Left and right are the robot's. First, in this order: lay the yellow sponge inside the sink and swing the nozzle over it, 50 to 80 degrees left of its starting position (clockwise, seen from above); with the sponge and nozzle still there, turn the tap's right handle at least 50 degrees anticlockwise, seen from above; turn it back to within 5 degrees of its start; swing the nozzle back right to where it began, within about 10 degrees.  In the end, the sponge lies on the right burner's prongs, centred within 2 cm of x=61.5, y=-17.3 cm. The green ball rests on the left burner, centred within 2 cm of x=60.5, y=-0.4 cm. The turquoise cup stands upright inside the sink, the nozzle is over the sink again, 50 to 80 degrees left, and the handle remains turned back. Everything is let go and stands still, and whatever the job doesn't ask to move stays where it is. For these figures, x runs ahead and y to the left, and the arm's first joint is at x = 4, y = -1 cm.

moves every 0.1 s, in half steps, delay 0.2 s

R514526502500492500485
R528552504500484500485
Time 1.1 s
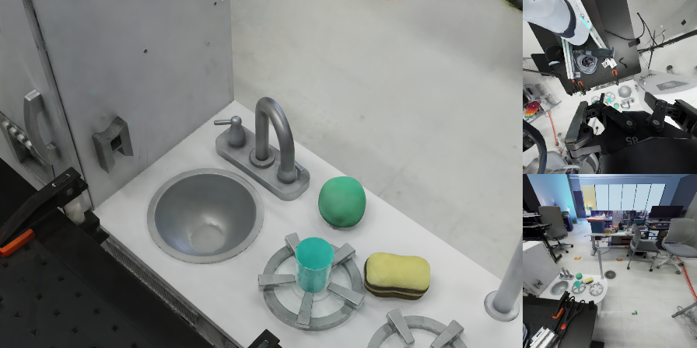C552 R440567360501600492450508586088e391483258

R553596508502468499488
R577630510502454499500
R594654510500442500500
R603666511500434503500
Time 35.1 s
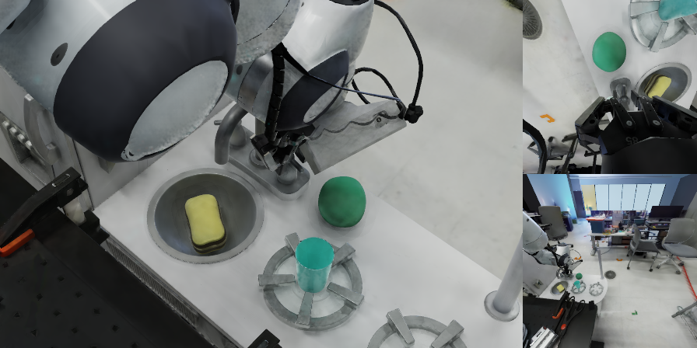C552 R512708421488598513418497443043e475565338

R504416492498518497500
R511390482494532499500
R510374473488554501500
R501370467485570503500
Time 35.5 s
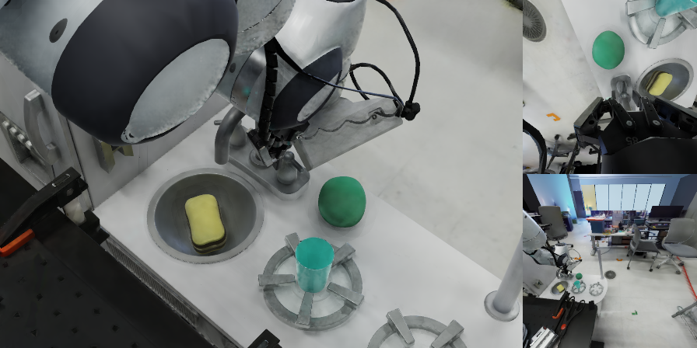C552 R513703422491598515414500449042e475559339

R485374469483582507500
R467380472483588510500
R447392479484590512500
R433402483483590515500
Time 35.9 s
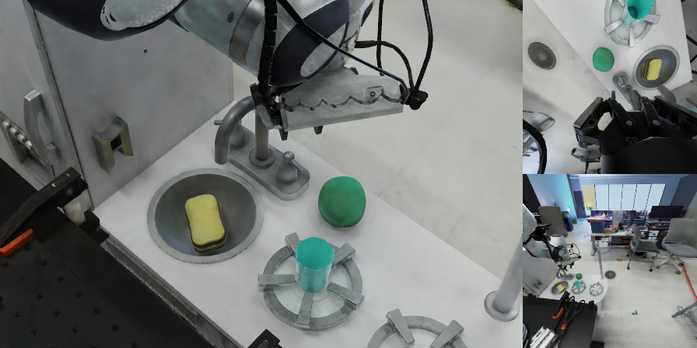C552 R515686420494599513401496487042e472543340

R412426488485590516500
R397448492486592518500
R395488493486584518500
R402522493489576518500
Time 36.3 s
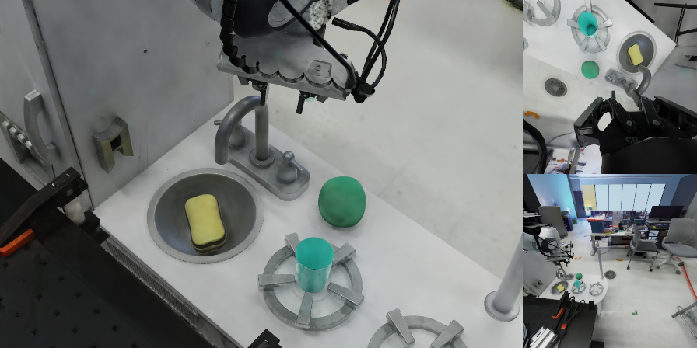C552 R506675421493599511407490534042e464532343

R432544493492552513500
R464556495496530508500
R488552501500514503500
R499546506501506502500
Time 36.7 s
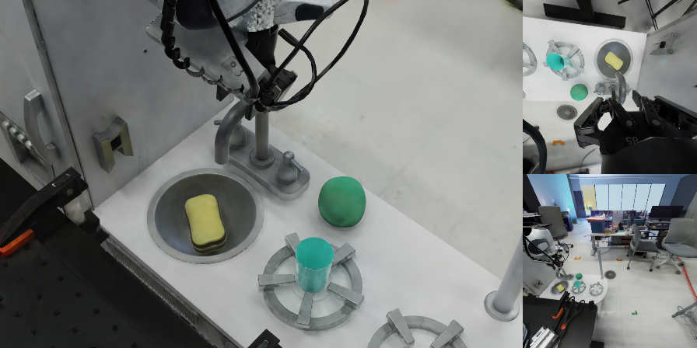C552 R493679419489599508423486562042e458530346

R500534513
R500524520
R499516523
R501512524
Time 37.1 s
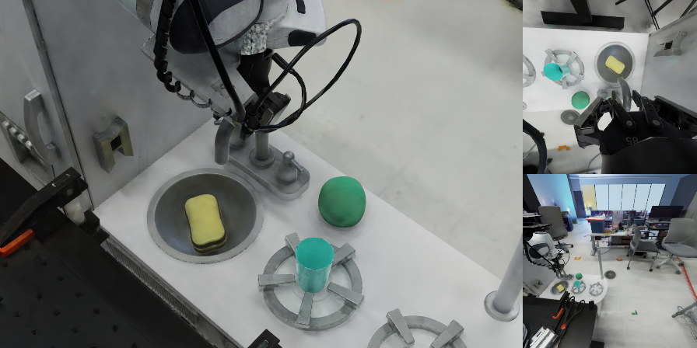C552 R493684417490599508425487565042e458532347

R499510523
R499510523
R498510521
R498510521
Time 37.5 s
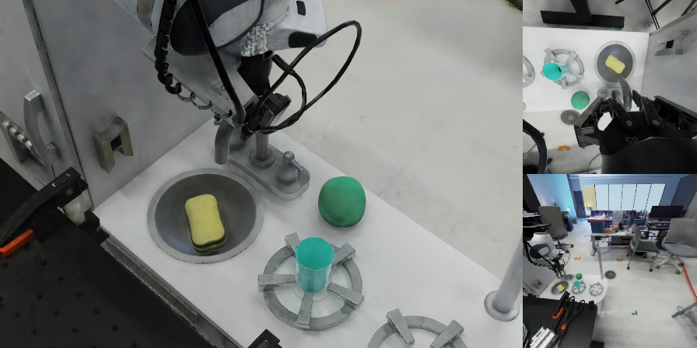C552 R494684417490599508425487565042e459533347

R497510520
R495508514
R494504509
R497500502
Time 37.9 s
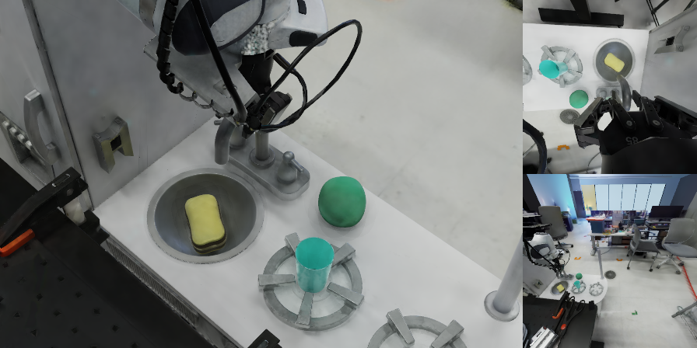C552 R494685419490599509425486565042e459535348

hold
R500496497
R499496496
R498496497
